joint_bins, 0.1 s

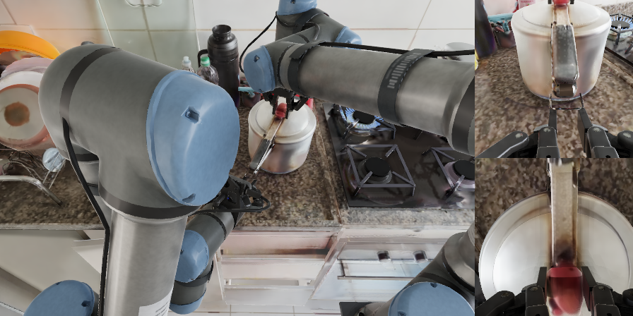R joints -55 -99 -101 -67 89 239, 530 -105 198, 5 0 -100, 42 91 2, 34. L joints -120 -119 -157 71 95 -3, 330 -13 134, 82 -38 -43, -42 -91 0, 21. Camera -108 1 761, 64 2 -77, 2 -100 -1

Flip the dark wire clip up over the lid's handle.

128 128 128 128 128 128 0 128 134 127 123 128 128 62
